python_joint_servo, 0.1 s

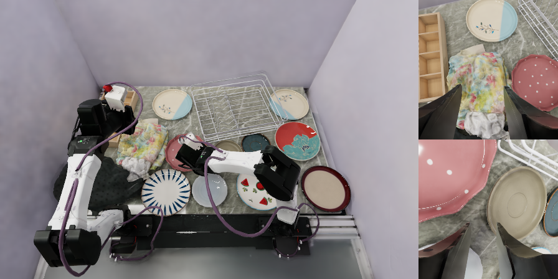R joints 61 110 72 -32 39 14, 269 -12 66, 69 -5 -72, 45 -75 48, 34. L joints 2 59 59 -28 16 8, 326 281 279, 87 -23 -44, -26 -97 0, 54. Camera -174 3 955, 52 -2 -85, -1 -100 2
right.servo_j([1.067, 1.926, 1.263, -0.557, 0.679, 0.244])
right.gripper.move(0.034)
left.servo_j([0.034, 1.034, 1.034, -0.483, 0.274, 0.139])
left.gripper.move(0.054)

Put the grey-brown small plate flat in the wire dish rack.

right.servo_j([1.073, 1.964, 1.279, -0.566, 0.729, 0.241])
right.gripper.move(0.033)
